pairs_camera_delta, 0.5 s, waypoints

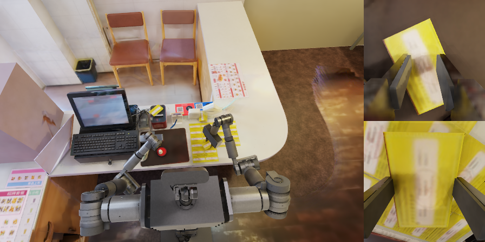R 198 162 1470, -6 53 85, 53 74 -42, 51. L -204 142 1507, 0 19 98, 100 -6 2, 23. Camera 1390, -2 -51 -86

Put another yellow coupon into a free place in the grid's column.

R: position x=+103 y=+40 z=-7 rotation rx=+0.5 ry=+17.2 rz=+20.9 grip=-5 | L: position x=+0 y=+0 z=+0 grip=-1
